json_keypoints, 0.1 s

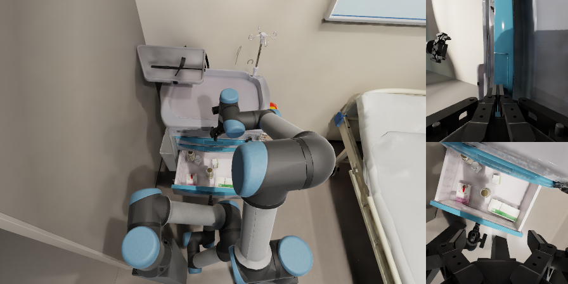R 537 -23 99, 1 0 -100, 34 -94 0, 85. L 375 30 -304, 82 0 58, 58 -1 -82, 1. Camera -119 31 1008, 57 0 -82, 4 -100 3
{"right": {"points": [536.1, -22.8, 219.5, 519.5, 26.4, 99.3, 554.8, -72.1, 99.7]}, "left": {"points": [276.5, 30.1, -372.6, 380.8, 29.9, -312.2, 368.4, 30.1, -294.8]}}

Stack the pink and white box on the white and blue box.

{"right": {"points": [533.0, -14.8, 200.8, 516.0, 34.4, 80.7, 551.2, -64.3, 81.0]}, "left": {"points": [276.5, 30.2, -372.8, 380.4, 30.0, -311.8, 368.8, 30.2, -295.4]}}
